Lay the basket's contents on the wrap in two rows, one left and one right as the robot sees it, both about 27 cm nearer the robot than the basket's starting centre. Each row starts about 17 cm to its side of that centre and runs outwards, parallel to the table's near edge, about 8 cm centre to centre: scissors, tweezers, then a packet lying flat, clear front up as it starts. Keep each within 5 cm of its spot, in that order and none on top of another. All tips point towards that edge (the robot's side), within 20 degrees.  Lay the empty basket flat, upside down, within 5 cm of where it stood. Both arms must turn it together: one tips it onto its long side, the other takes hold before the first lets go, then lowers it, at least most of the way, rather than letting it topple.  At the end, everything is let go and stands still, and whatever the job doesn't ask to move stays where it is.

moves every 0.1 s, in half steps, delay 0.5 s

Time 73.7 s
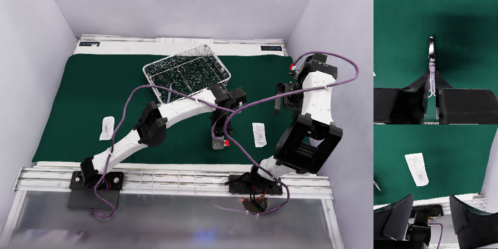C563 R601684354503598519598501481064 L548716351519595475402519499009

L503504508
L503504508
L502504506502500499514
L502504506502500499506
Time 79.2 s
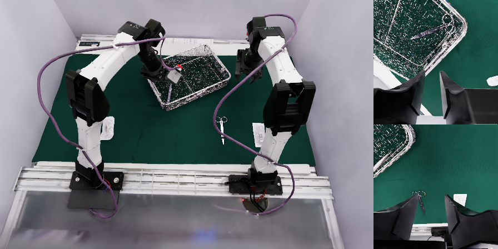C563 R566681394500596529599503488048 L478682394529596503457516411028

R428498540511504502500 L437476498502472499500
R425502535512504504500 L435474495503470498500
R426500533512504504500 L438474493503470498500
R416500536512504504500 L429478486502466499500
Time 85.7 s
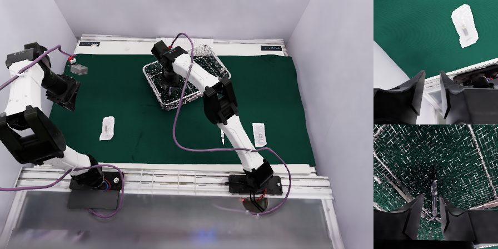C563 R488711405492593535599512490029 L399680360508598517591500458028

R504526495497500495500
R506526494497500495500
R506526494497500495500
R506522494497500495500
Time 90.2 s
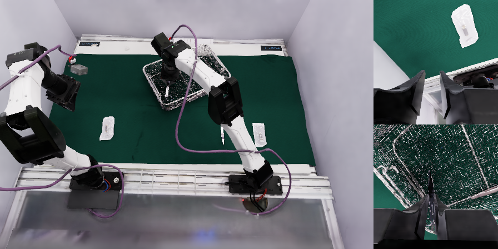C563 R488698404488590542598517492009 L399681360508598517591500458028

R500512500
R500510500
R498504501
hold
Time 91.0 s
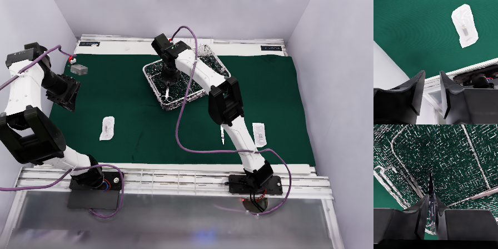C563 R488699404488590541598517491009 L399681360508598517591500458028

R498424497512494507492
R497392492517490511492
R494388480518474505492
R492394469518460498492
R490426459511448488492
R487462451506442480492
R489484450504440476492
R493496452503438475492
R497500454501438476492
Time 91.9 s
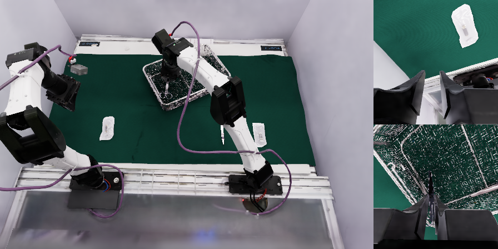C563 R488691404484588545598520496009 L399681360508598517591500458028

R498502456500438474492
R498502456500438474492
R495504456501438476492
R492508458501438476492
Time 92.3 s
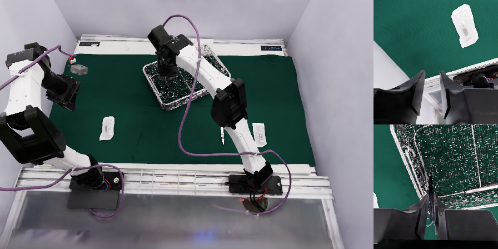C563 R486685399479587544597514520009 L399681360508598517591500458028

R493512459501438476492
R494514461499436477492
R494514461499436477492
R493514464500436478492
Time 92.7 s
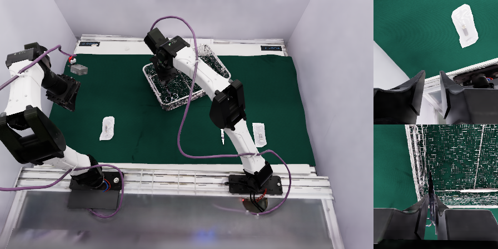C563 R485685394477589539589504545009 L399681360508598517591500458028

R492516465500436478492
R489518464499436479492
R490520463499436479492
R489520464499436479492
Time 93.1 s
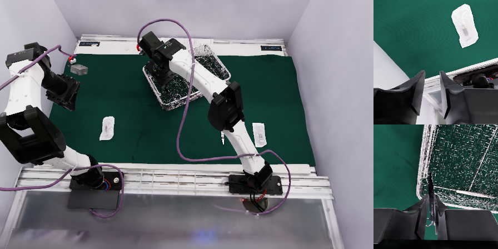C563 R484686389476591534574495567009 L399681360508598517591500459028

R490520463499436479492
R489520462497434481492
R488520463497434481492
R487518465498434482492
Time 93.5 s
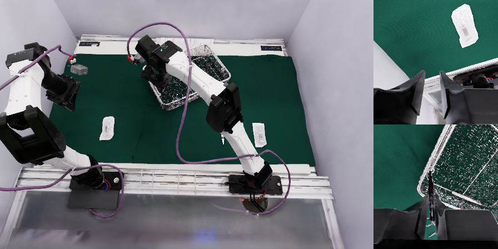C563 R482686386474592528553489584009 L399681360508598517591500459028

R486518464498434482492
R488518463497434485492
R487518461497434485492
R487518461496434486492
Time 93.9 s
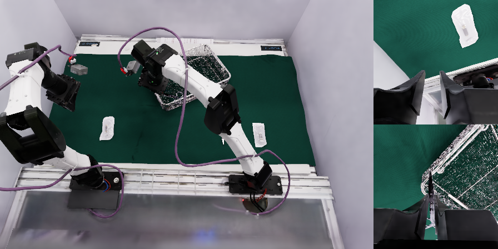C563 R481687382475594522527485595009 L399681360508598517591500459028

R487520458495434484492
R486522457495434484492
R484522458496434486492
R483520456494434487492
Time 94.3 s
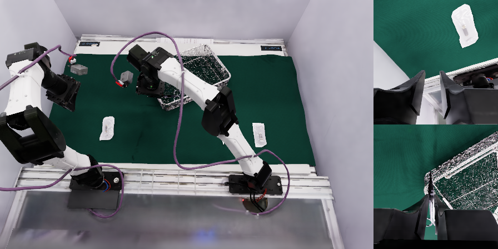C563 R478688378475595516499483599009 L399681360508598517591500459028

R483518456495434489492
R485520455493432490492
R484520453493432490492
R485522450492432488492
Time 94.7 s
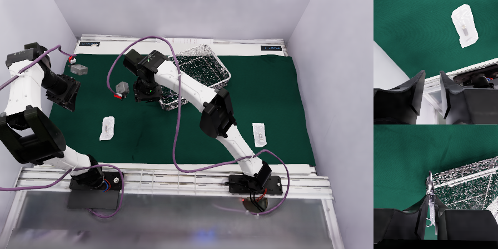C563 R476689374476596510471483594009 L399681360508598517591500459028

R485524448492432488492
R485524448491432489492
R484522446492434491492
R484520446490434492492
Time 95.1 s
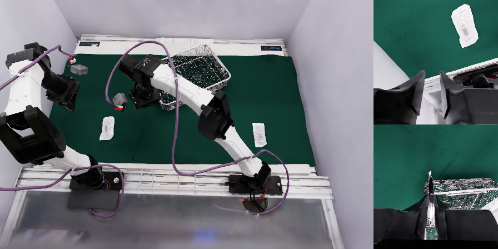C563 R473690370476597505446483582009 L399681360508598517591500459028

R483518444491434494492
R484522442491432494492
R485526440488432493492
R488538437487434492492
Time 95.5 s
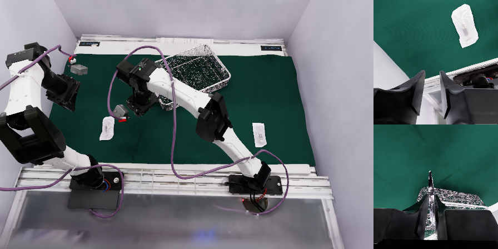C563 R470691366479598498424485563009 L399681360508598517591500459028

R490550437485434488492
R495572444483446485492
R502586451481458481492
R505588461480470480492
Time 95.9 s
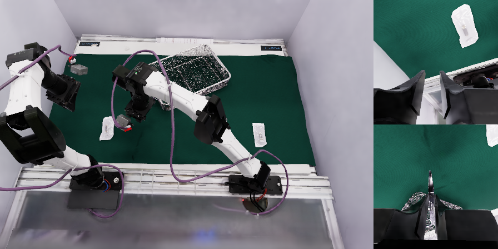C563 R466691361480598493409485539009 L399681360508598517591500459028

R511578469481480481492
R511564474485486484492
R511548474486490485492
R510534475488494489492
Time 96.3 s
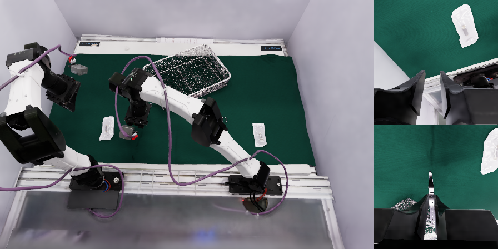C563 R463696355485598487402487514009 L399681360508598517591500459028

R510528475486494490492
R514530474486494490492
R511530474488494489492
R513530475488494489492
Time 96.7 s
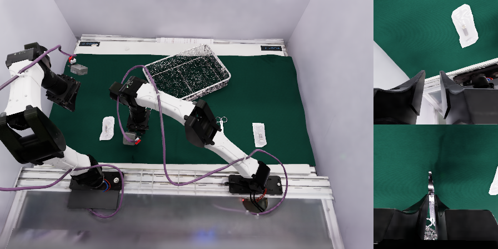C563 R462707354492598482400494507009 L399681360508598517591500459028

R513536475487494487492
R514534474487494487492
R516524473488496489492
R518516472489496490492
